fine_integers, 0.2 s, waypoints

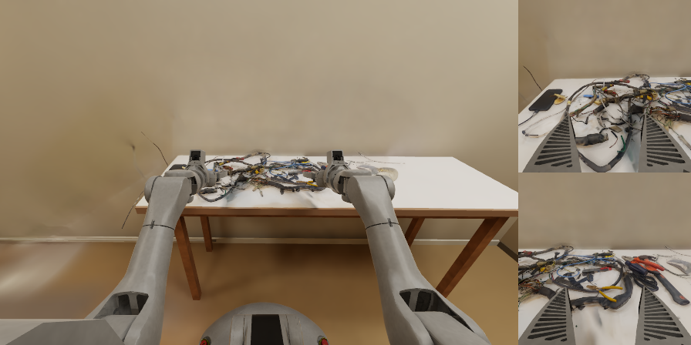R 518 -234 136, 90 -1 -43, -1 -100 1, 119. L 518 220 140, 91 -2 -42, -2 -100 0, 119. Base. Camera -238 24 575, 87 -1 -50, -1 -100 0
51808,-23439,13613,26427,14,16769,11887,51812,21961,13979,26318,-264,16906,11858,0,0,0

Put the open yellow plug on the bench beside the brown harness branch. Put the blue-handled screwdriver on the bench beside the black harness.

51809,-23439,13619,26418,14,16784,11887,51800,21961,13958,26310,-264,16918,11858,1032,-35,-40
